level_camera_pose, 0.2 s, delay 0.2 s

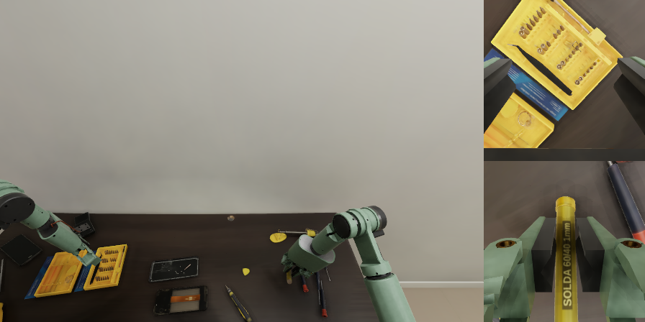R 163 732 379, -19 96 20, 88 25 -40, 14. L -468 673 398, 13 98 16, 77 1 -64, 67. Base. Camera 793, 0 61 80, 100 -1 0
R541683345481596520588525460014 L383668349513598516577501436067 B500500500

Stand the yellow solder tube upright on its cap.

R541682344461592490569522431011 L383668349513598517577501436070
